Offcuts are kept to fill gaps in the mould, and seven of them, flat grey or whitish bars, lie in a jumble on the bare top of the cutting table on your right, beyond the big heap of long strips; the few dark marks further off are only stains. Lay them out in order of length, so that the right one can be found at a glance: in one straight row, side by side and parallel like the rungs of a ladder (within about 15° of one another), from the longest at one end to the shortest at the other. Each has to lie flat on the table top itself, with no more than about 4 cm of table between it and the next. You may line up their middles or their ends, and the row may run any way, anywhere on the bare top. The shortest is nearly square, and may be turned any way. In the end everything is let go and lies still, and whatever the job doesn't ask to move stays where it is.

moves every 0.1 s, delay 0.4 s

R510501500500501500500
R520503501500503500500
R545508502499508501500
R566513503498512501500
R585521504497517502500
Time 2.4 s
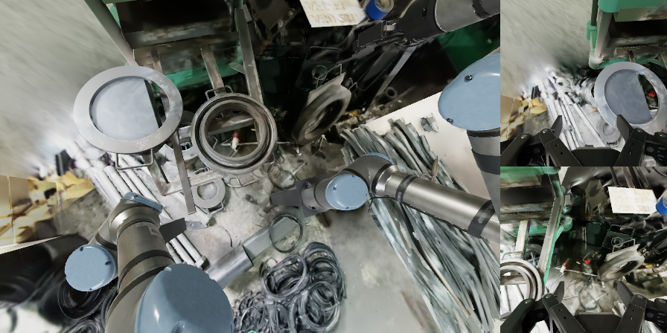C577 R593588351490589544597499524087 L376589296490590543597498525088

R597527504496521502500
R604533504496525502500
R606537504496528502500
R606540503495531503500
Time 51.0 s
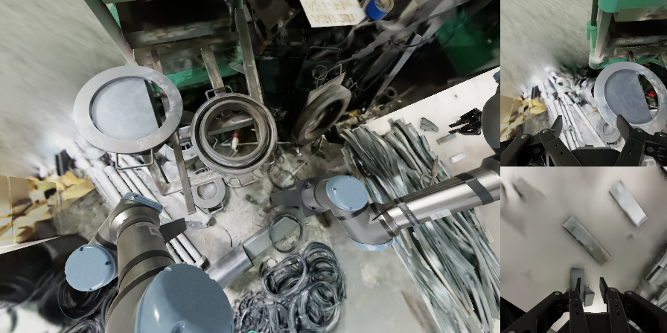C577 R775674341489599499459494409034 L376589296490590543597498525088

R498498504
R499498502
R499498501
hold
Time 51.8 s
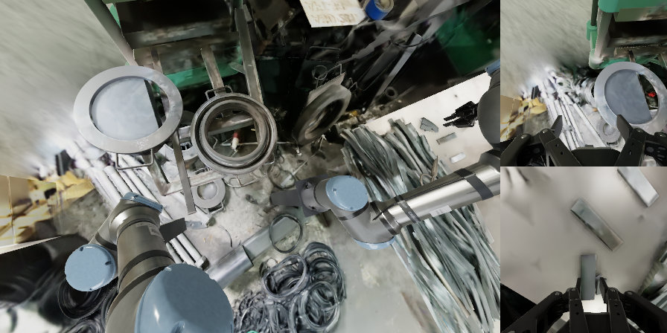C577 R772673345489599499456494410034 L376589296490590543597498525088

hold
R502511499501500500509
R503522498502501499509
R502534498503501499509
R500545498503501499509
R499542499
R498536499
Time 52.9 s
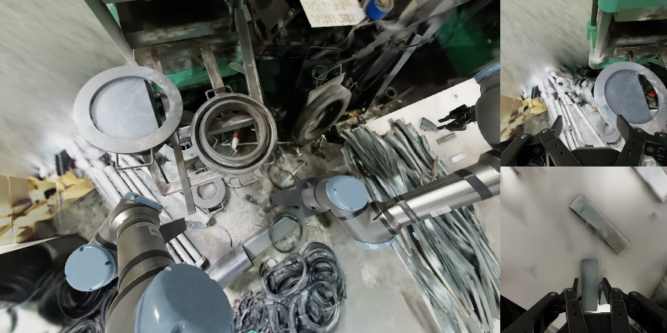C577 R772683345490600502456498410043 L376589296490590543597498525088

R500505499
R500504499
R500503500
R500502500
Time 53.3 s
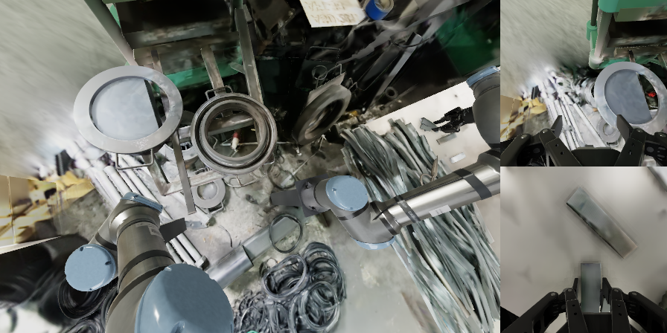C577 R772686345491600503456498410043 L376589296490590543597498525088

hold
hold
hold
hold
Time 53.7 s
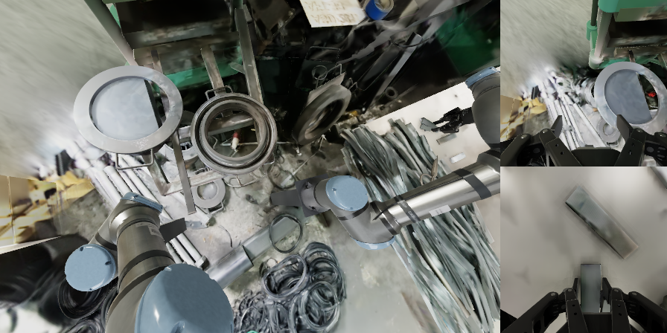C577 R772687344490599503456498410043 L376589296490590543597498525088

hold
R500499500500500500460
R500500500500500500460
R500500500500500500460
hold
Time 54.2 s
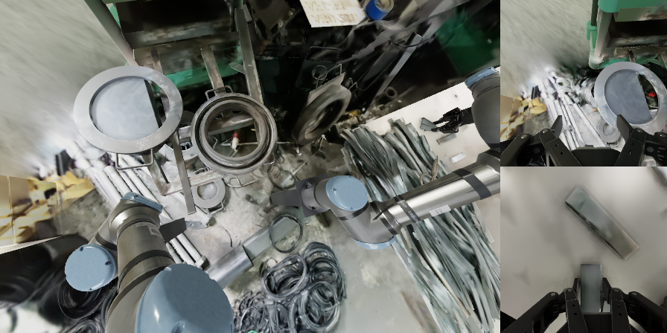C577 R772687345490599503456498410043 L376589296490590543597498525088

R500494500500500500467
R500487500500500500467
R500471499500496499467
R500456498500491499490
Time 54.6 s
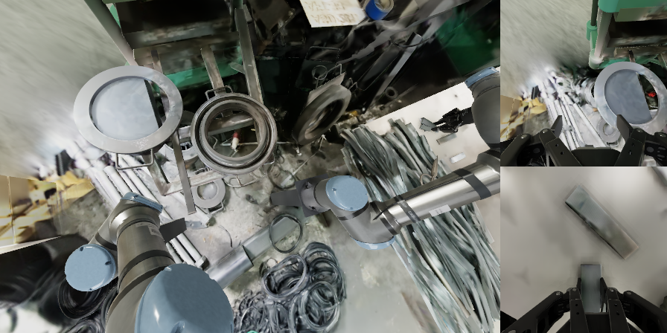C577 R772687345490599503456498410033 L376589296490590543597498525088

R499449493501477497490
R497447487501463495490
R495455478501452494490
R493464470501444493490
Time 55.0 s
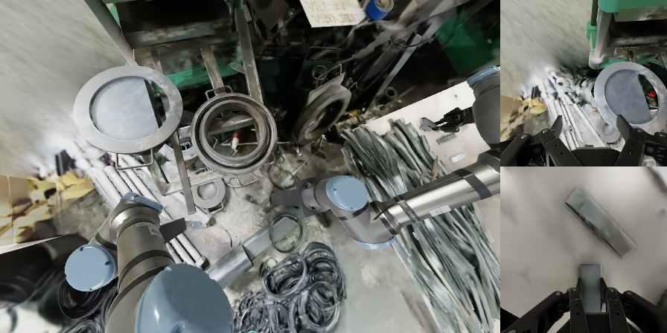C577 R772683344490599502457498410033 L376589296490590543597498525088

R491475465500446493490
R491483462500449493490
R492490465500460495490
R493494470500469496490
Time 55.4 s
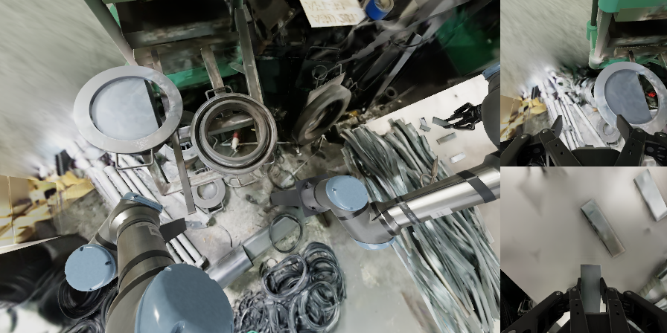C577 R771671340494600500493500400033 L376589296490590543597498525088

R496496479500480497490
R497497486500488498490
R499498492500494499490
R500498496500497499490
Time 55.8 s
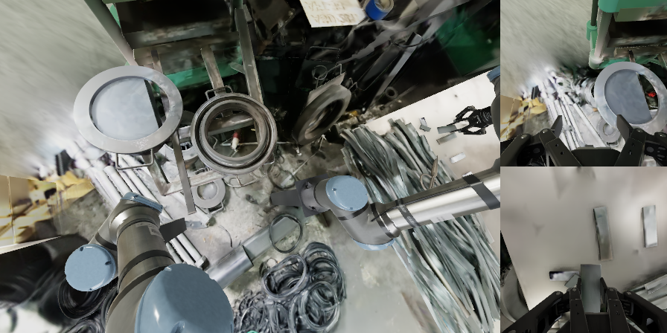C577 R769668333498600499526500404033 L376589296490590543597498525088

R500499498
R500499498
hold
hold
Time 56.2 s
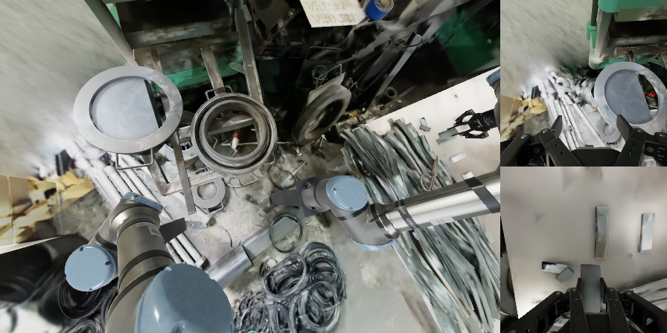C577 R768668329500600499536499407033 L376589296490590543597498525088

hold
hold
hold
hold
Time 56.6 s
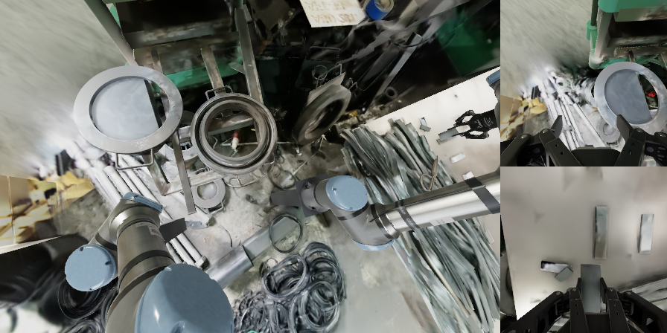C577 R768668329500600499536499407033 L376589296490590543597498525088

R508501498
R517501496
R537504489
R555509483500499500490
R571516478
R582522474501498499490
R578534475
R570543477
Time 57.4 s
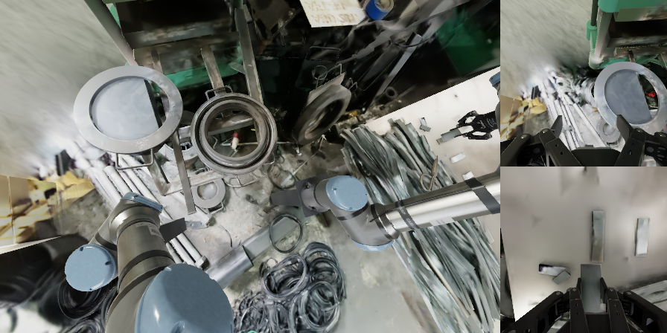C577 R774667327501600499536499407033 L376589296490590543597498525088

R551546483
R533546489
R519539494
R510531497
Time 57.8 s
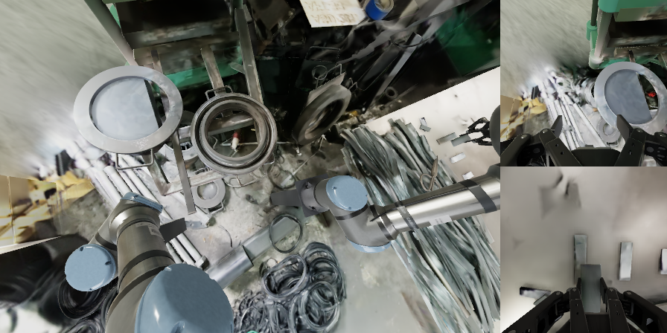C577 R793673322502600500537499407033 L376589296490590543597498525088

R505521499
R502514500
R501508500
R500505500
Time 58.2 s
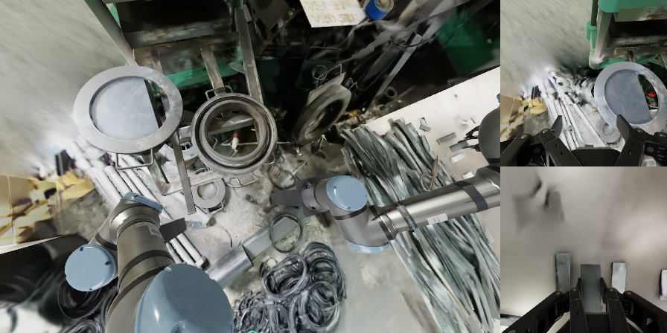C577 R801683319502600500538500407033 L376589296490590543597498525088

R500504500
R500504500
R500503500
R500502500
